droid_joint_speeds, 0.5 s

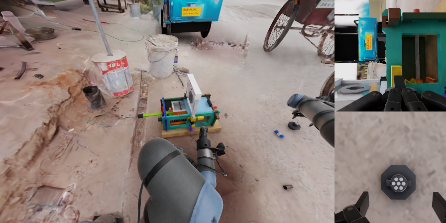R joints -121 -134 -69 -52 87 10, 621 -860 88, 19 -19 -96, -68 -74 1, 85. L joints -136 -140 -105 62 131 86, 510 -168 168, 99 -9 -5, -5 0 -100, 0. Camera 94 4 750, 66 6 -75, 6 -100 -3

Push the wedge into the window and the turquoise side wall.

[0.00, 0.00, 0.00, 0.00, 0.00, 0.00, 0.02, 0.01, -0.02, 0.04, -0.02, -0.01, 0.00, 1.00]
